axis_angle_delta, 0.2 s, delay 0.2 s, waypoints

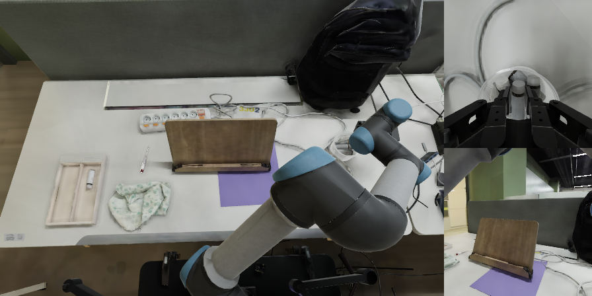R 572 -516 84, 8 -4 -100, -99 9 -8, 20. Camera 152 40 1021, 41 -2 -91, -4 -100 0

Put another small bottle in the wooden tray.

position: -0.3 -0.2 -0.3; rotation: -0.99 -0.15 0.01 1.6; gripper: 2.0
